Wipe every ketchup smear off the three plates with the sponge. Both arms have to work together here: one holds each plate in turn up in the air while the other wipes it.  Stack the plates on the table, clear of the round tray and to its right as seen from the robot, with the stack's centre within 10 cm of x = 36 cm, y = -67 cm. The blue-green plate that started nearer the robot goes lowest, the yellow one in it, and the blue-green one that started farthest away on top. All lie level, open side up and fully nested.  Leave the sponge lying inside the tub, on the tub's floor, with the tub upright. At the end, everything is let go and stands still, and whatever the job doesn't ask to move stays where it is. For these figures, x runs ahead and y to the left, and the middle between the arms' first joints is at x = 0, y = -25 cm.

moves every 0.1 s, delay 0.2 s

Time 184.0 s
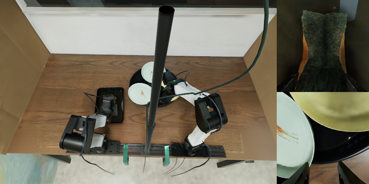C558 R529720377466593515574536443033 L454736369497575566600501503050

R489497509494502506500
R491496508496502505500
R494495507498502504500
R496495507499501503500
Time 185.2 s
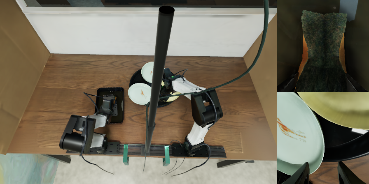C558 R526720379460591510570537439033 L454736369497575566600501503050

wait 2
R495511502 L500485500
R490522505500501501500 L500470500
R489525504 L501455505
R492524497 L503445514506501499500
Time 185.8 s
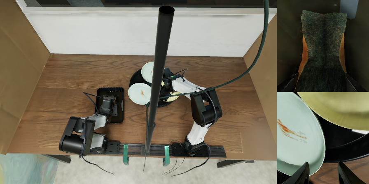C558 R525722381460591511569539439033 L453735366496579561600502504050

R493522492497499499500 L505436520509501498500
R495519490497499499500 L505449519509501498500
R495519490497499499500 L510452519509506498500
R494520490 L515452516506511499500
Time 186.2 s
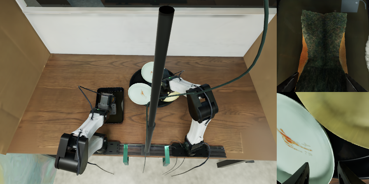C558 R523727384459590512568539438033 L453722366496579561600502504050

R494522490 L519448517507513499500
R497518488497499498500 L526448521508519498500
R499513488498499498500 L532455520507523497500
R500509489 L537463519506527497500
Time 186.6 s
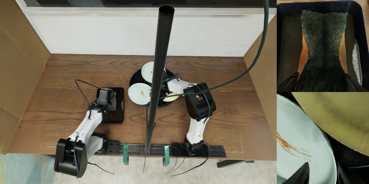C558 R521730384459590511568539438033 L456712368501579561600502495050

R500509490 L540469518505529498500
R501509490 L541476515504531498500
R501508491 L541477515504531498500
R501506492499499498466 L541477514505531498500
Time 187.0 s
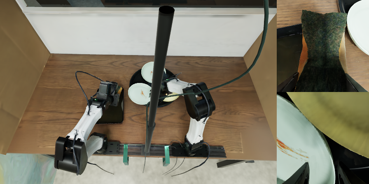C558 R521731383459590511568538438033 L465707373519579558595501469050

R501503497500499499466 L542474515506532497500
R501501499500500499489 L542475514506532497500
L543475514505532497500
L543475514505532496500
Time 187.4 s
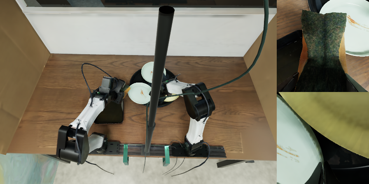C558 R521732381459591510569538438003 L474705376533579551585500447050

L543475514506532496500
R499486499 L540476512506530496500
R497471499501501498497 L537476510506528496500
R495461501 L533477510507524495500
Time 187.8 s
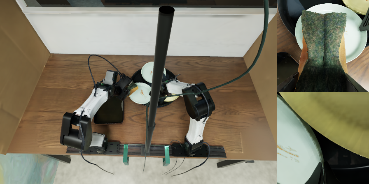C558 R521732381459591509569537438003 L483703379546580539567497426050

R503454507506503499497 L532477510507523495500
R513450510508505500497 L532478509506523495500
R520450510509505500497 L532479509506522495500
R528458511510505500497 L531479509506522495500
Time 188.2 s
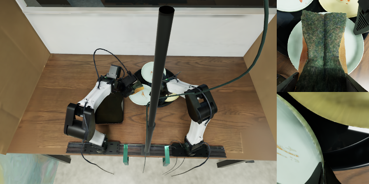C558 R523725376465594505571530436003 L490701381553580529551497414050

R535466510510505499497 L530479509505521495500
R540473505508504498497 L530479510506521495500
R531483500506502498497 L526480508506517495500
R531486497505501498497 L526481507506517494500
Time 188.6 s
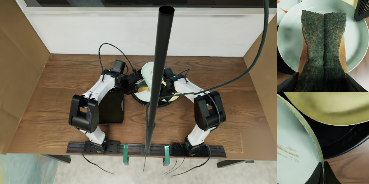C558 R534715377468594514566533432003 L496699383558579518535496406050

R535486495504501497497 L527481507505518494500
R540484495505502497497 L528481508505519494500
R531485499506500497497 L525482507505517494500
R526487498505499498497 L523482506505515494500
